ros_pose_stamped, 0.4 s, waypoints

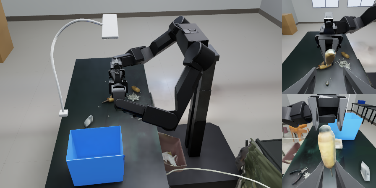R 431 31 213, 0 97 -22, 100 0 1, 20. L 428 99 261, 1 -98 -21, -100 -1 0, 49. Camera 432 1384 1056, -9 -82 -56, -99 11 0
right_pose: {position: {x: 0.4309, y: 0.0315, z: 0.2132}, orientation: {x: -0.550, y: -0.556, z: -0.444, w: 0.438}}
right_gripper: {position: 0.0197}
left_pose: {position: {x: 0.4281, y: 0.0994, z: 0.2608}, orientation: {x: 0.552, y: -0.548, z: 0.445, w: 0.443}}
left_gripper: {position: 0.0493}

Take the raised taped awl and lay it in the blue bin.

right_pose: {position: {x: 0.4313, y: 0.0370, z: 0.2110}, orientation: {x: -0.551, y: -0.551, z: -0.443, w: 0.444}}
right_gripper: {position: 0.0000}
left_pose: {position: {x: 0.4311, y: 0.0499, z: 0.2558}, orientation: {x: 0.547, y: -0.551, z: 0.445, w: 0.445}}
left_gripper: {position: 0.0497}
